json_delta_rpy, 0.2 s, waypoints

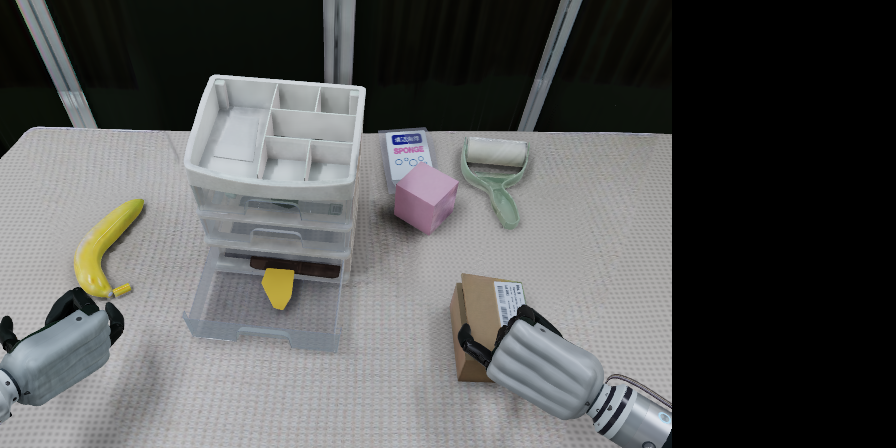R 339 -208 74, 60 13 -79, 14 95 27, 93, tips -23 73 137, -32 151 143, -33 83 87, -45 85 69, -60 80 59. L 330 339 108, 77 50 -40, 40 -86 -32, 99, tips -9 70 141, 5 157 147, 14 81 85, 30 86 76, 47 84 69. Camera -1 -1 714, 63 1 -78, 4 -100 1

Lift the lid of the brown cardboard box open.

{"right": {"position": {"x": -1.3, "y": 0.4, "z": 2.1}, "rotation": {"roll": 2.7, "pitch": -0.1, "yaw": 0.0}, "grip": 0.99, "thumb": {"thumb_x": -0.3, "thumb_y": -2.3, "thumb_z": 1.2}, "index": {"index_x": 0.4, "index_y": 2.7, "index_z": -0.5}}, "left": {"position": {"x": -0.5, "y": 0.4, "z": -0.5}, "grip": 1.00, "thumb": {"thumb_x": 0.0, "thumb_y": 1.2, "thumb_z": -0.5}, "index": {"index_x": 0.0, "index_y": -0.2, "index_z": 0.1}}}
